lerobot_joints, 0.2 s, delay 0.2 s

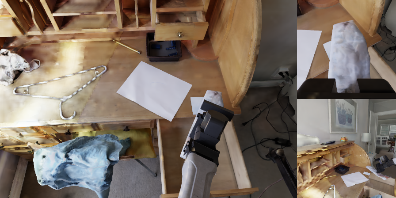R joints -31 98 61 -5 -1 0, 381 -221 241, 65 -36 -67, -50 -87 -2, 4. Camera 156 -11 912, 48 -3 -87, -6 -100 0
{"j1.pos": -30.5, "j2.pos": 98.1, "j3.pos": 61.5, "j4.pos": -5.4, "j5.pos": -1.1, "j6.pos": 0.3, "grip.pos": 6}

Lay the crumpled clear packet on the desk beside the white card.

{"j1.pos": -36.6, "j2.pos": 120.1, "j3.pos": 90.6, "j4.pos": -15.5, "j5.pos": -24.9, "j6.pos": -23.0, "grip.pos": 0}
